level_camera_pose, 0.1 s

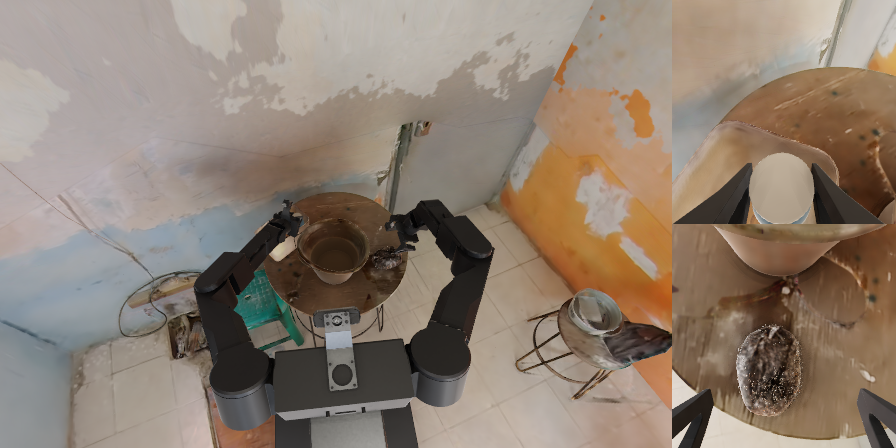R 185 1191 731, -52 85 -1, -20 -11 97, 99. L -184 1166 828, 39 48 78, 90 -3 -43, 39. Camera 1325, -2 83 56, 100 3 0
R546798433448585499480489597099 L454792457539548578590497457039

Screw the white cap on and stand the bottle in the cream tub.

R546800431448585497480491598100 L451792458536549579591499459000
